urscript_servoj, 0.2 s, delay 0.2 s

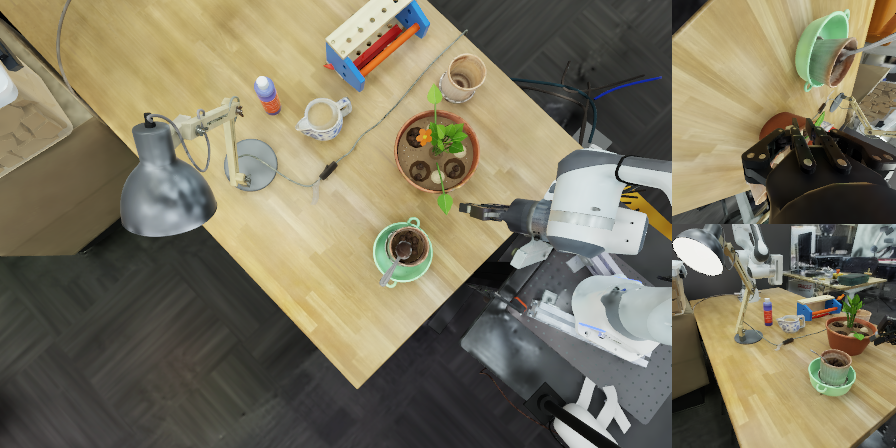R joints 31 2 -28 -160 152 154 -101, 414 35 129, 65 23 -73, 50 59 63, 20. Camera 578 331 1051, 6 -7 -100, -77 -64 0
servoj([0.5450, 0.0297, -0.4952, -2.7890, 2.6558, 2.6792, -1.7570])
rq_move(196)

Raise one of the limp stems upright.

servoj([0.5547, 0.0915, -0.4824, -2.7739, 2.7233, 2.6144, -1.7888])
rq_move(198)
